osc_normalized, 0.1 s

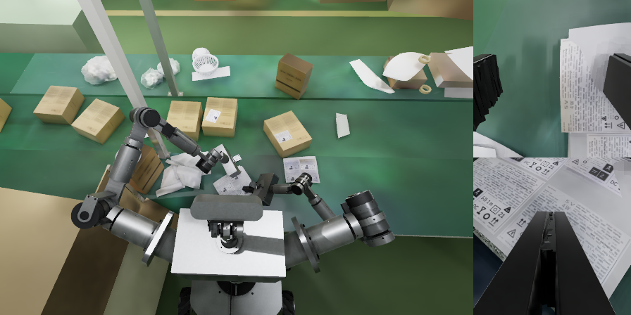R 269 -45 55, 25 68 -69, 94 -34 1, 0. L 384 17 81, 31 -20 -93, -85 -50 -17, 72. Camera -190 -36 1198, 48 3 -87, 4 -100 -2

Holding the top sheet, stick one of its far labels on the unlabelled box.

[0.000, 0.000, 0.000, 0.000, 0.000, 0.000, 1.00, -0.010, -0.004, -0.001, -0.006, 0.010, -0.010, -0.99]
